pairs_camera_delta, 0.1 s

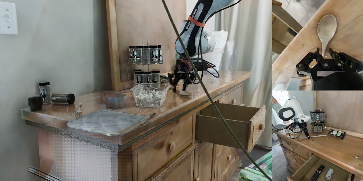R 216 -4 1302, -7 89 46, -97 5 -23, 46. Camera 547, 0 -98 -19

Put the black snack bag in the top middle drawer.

position x=+0 y=-4 z=-1 rotation rx=+0.0 ry=-0.2 rz=-0.1 grip=-1
